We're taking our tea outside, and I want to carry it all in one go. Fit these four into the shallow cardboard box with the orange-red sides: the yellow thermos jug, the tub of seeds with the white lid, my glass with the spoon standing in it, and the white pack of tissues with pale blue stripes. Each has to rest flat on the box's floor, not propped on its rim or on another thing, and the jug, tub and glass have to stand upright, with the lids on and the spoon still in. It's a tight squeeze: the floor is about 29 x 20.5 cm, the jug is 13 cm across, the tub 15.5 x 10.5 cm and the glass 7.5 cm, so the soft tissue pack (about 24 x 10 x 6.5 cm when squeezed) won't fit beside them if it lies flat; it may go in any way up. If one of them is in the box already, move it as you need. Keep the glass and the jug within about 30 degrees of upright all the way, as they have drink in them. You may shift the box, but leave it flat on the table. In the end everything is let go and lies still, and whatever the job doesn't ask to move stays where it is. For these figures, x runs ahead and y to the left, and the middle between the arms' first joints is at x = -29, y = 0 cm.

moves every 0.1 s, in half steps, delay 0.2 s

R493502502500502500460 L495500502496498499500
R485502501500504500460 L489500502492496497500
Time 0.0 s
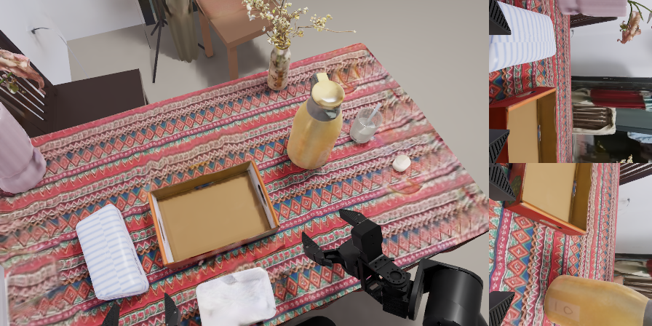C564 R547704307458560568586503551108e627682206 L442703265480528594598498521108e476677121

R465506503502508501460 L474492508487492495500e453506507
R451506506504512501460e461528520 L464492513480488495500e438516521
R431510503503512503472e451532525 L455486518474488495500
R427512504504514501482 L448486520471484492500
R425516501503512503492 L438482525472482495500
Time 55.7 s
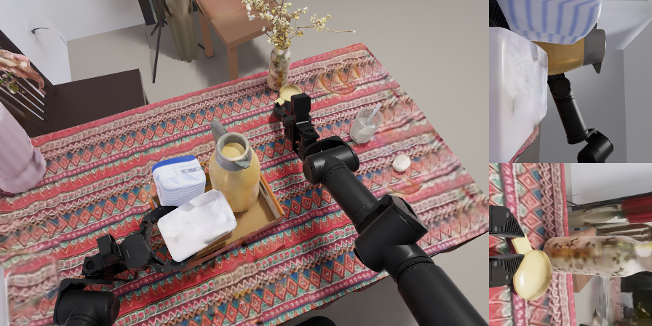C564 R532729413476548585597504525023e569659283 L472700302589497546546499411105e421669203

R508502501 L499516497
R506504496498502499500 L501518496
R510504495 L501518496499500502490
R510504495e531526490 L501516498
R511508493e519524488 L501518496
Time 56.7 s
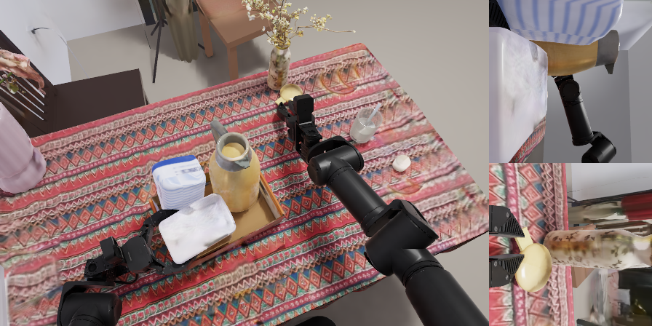C564 R536728413479547586597500524023e576664281 L472706302589500546546499411105e423671205

R514504496 L501516496
R514504496498502499500 L503520497
R512504496 L503514497
R510502497 L501510498
R513504498499502502500 L500510500
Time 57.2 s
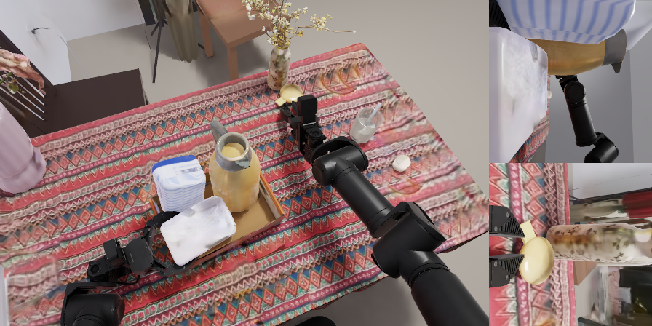C564 R539728412480548586597500523023e580665281 L472709302589500546546499411105e425673206

R520506498 L500508500
R518504498500504500500
R518502498
R515504499
R516504497
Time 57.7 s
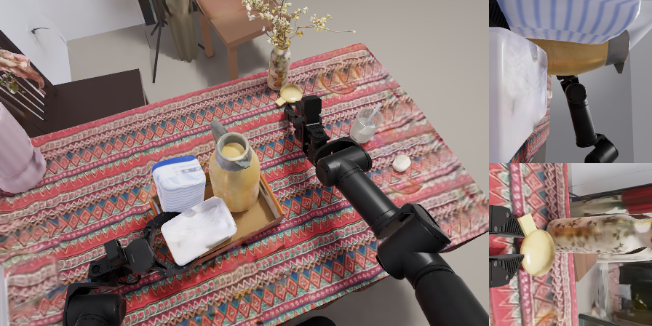C564 R541728412481547586598500522023e583666280 L472710302589500546546499411105e426673206

R511502493498502499500
R504502489
R500500487
R501504485
R501504485498500499527
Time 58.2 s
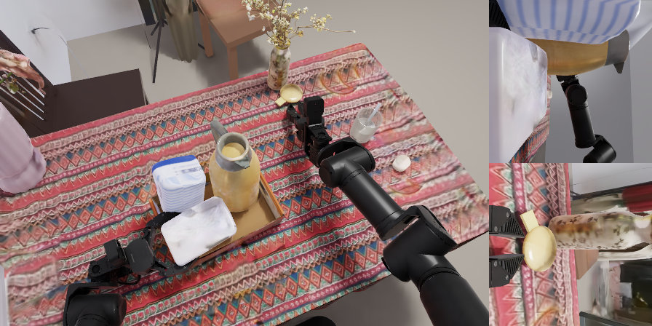C564 R543728410482548586598500521023e586668279 L472710302589500546546499411105e427673206

R501502485498500499527
R501500492500500500521
R503504497500500500508
R503504499
hold
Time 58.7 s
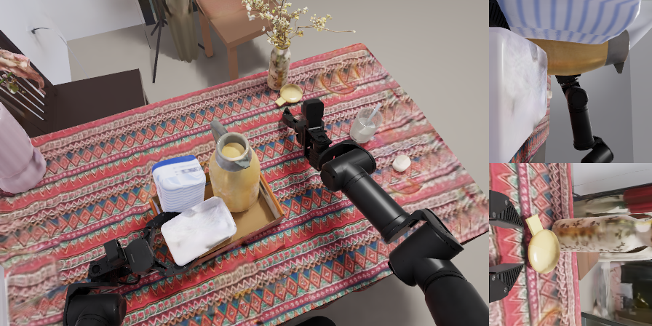C564 R543728408481548586598500521049e589669278 L472710302589500546546499411105e426673206

hold
hold
hold
L501502498499500502514
hold
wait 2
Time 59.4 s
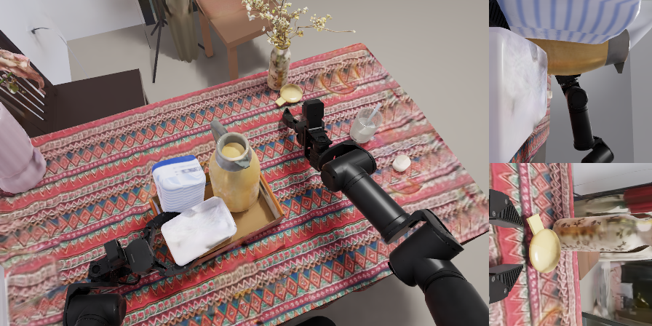C564 R543728408482548586598500521049e589669277 L472710302589500547547500411106e426673206

hold
hold
hold
R501494492500500500540 L496498499
R503488484500500500540 L491498497
R510474465500498500540 L477498488
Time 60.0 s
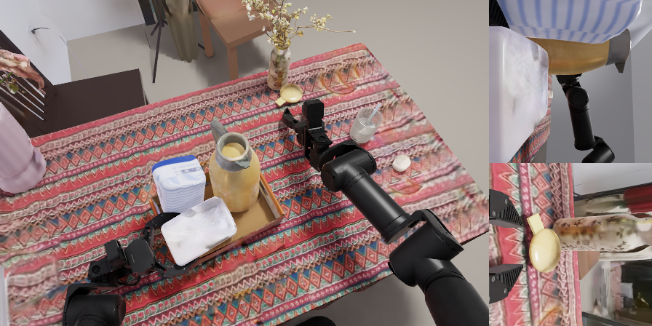C564 R543728407482548586598500521057e592670276 L472710301589501546546499411108e426673206

R513464450500498500531 L465498484
R521452433500500500520 L452498479
R525446422498502499511 L449500476
R537440418498502499500 L444500472
R549436415498504499500 L444498472
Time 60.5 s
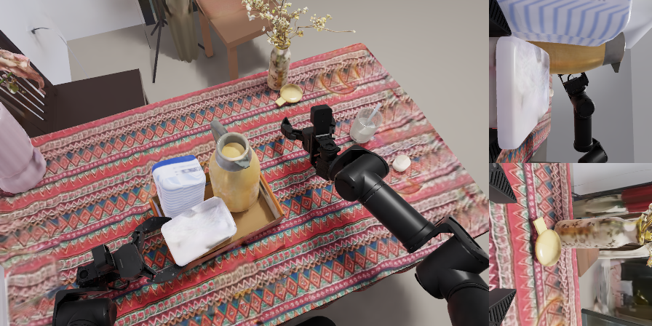C564 R547719396483549586598500519105e605672271 L465710297589501545545499411108e423672203

R560436413496506499500 L447488469497492503500
R560436413496506499500 L452480466495488507500
R568442422496508499500e575476450 L463468453492486510500
R573450430496508499500e568474450 L475460451491482514500
R589464453494510498500 L481458451492484512500
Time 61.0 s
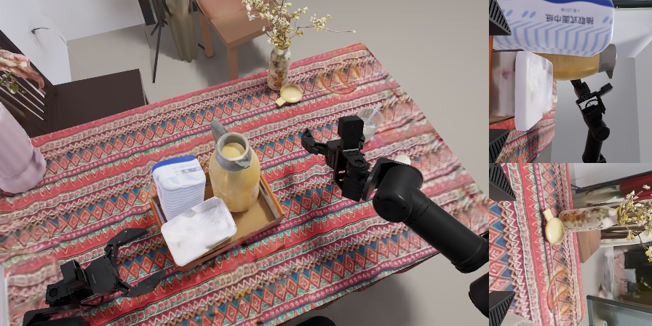C564 R562702373489552585599501512107e629666260 L450706289584507553554499416108e414664191

R599474471494510498500 L489460460494486511500e468438417
R604488492494510498500 L495474473495490507500e484460443
R604502505494510498500 L496478482497494503500
R588510514496510499500 L501490492
R571514516496508499500 L501496498
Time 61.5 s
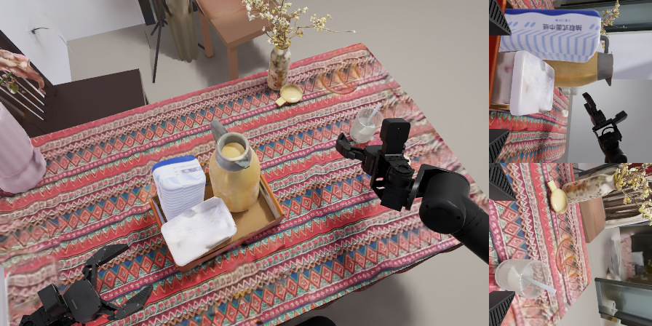C564 R586696367497556583600501503107e642658251 L446698280576518562563499423108e405651173

R542514515
R523510512e496506499
R506506506e496508499
hold
hold
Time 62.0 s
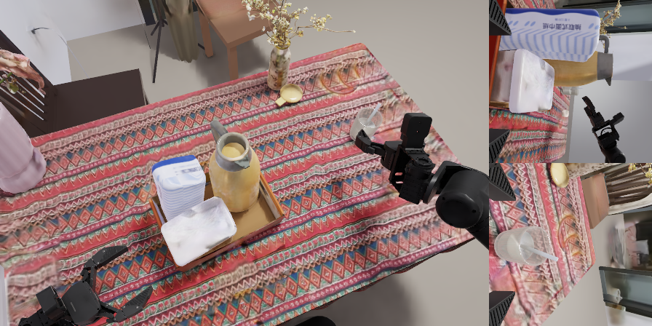C564 R596699370500557582600500499107e645655249 L446698280576518562564499423108e404649172

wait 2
R498504506
R499510515
R501520532500500500487
R501526545500500500487
R499530551500502500489
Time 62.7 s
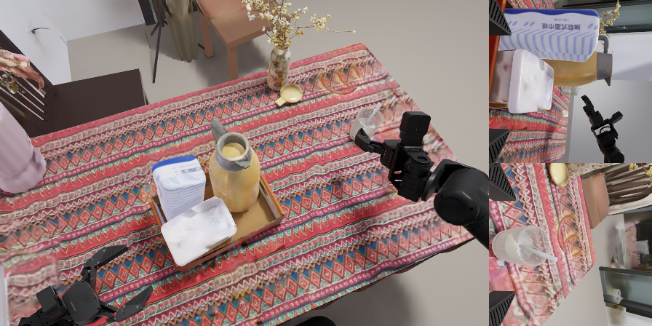C564 R596701374500557582600500500106e642657251 L446698280576518562564499423108e404649172

R499532552500502500495
R497534550
R499530546
R497526539
R497522533
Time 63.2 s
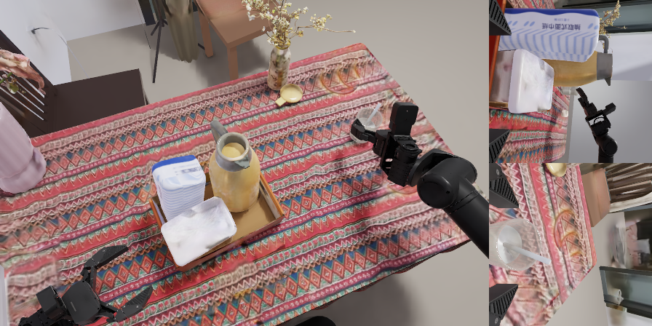C564 R596710386500557582600500499095e635661258 L446698280576518562564499423108e404649172

R498514523
R498508512
R498504506500500500460
R497502501500498500460
R500500500500498500461
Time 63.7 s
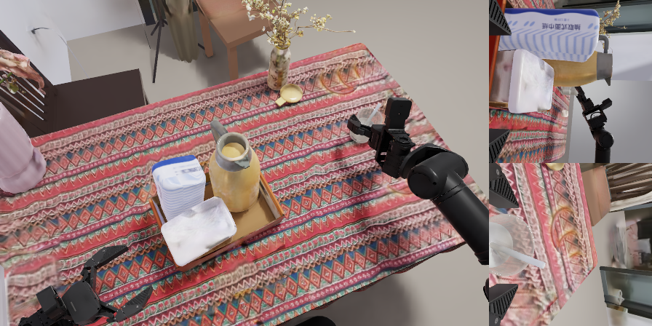C564 R596713391501557582600500499092e631663261 L446698280576518562564499423108e404649172

R502500501500500500475
R502500501500500500475
R502500501500500500475
R500494500
R498490499
R495474502
R490458505503498499490
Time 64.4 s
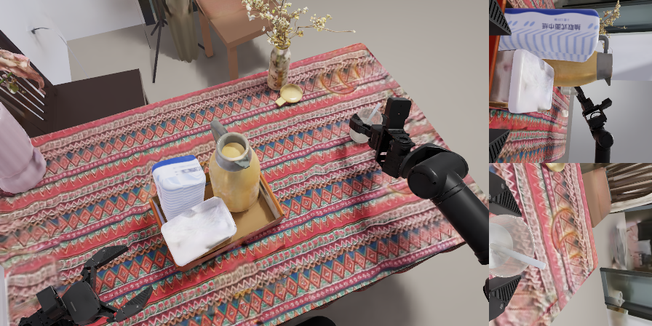C564 R596713391500558582600500500076e631663262 L446698280576518562564499423108e404649172

R475444510506496500490
R464442513508496503490
R444456514508494503490
R428468513508492503490
R442482509506492502490
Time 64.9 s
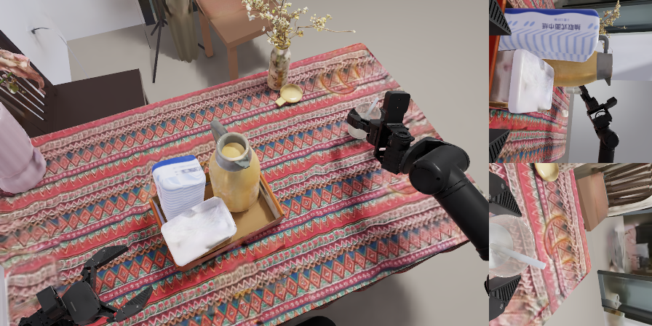C564 R590705392498556583600500502076e630662264 L446698280576518562564499423108e404649172

R444482510506494502490
R436484514506494502490
R431486510506492502490
R433486510506492502490
R430484514506492502490
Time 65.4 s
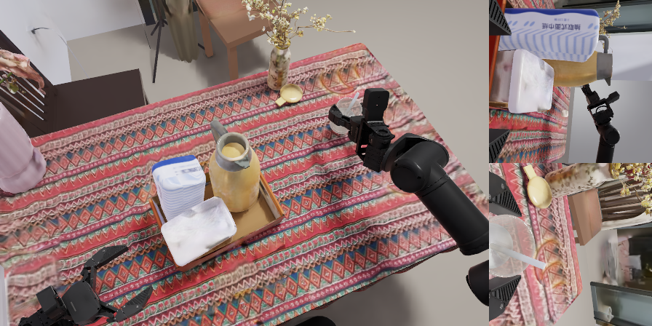C564 R574703394492553584600501509076e623665267 L446698280576518562564499423108e404649172

R432484512506492502490e459518513
R432484512508494503490e460518511
R428484513507494505490
R435484511506492502490
R434482513506492502490
